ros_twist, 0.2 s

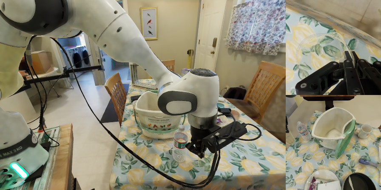R 643 -270 130, 13 -2 -99, -99 -2 -13, 2. Camera 313 -523 577, 33 84 -43, 92 -40 -6

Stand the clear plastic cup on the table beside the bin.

twist: {linear: {x: -0.001, y: 0.001, z: -0.057}, angular: {x: -0.01, y: 0.01, z: 0.01}}
gripper: {position: 0.000}
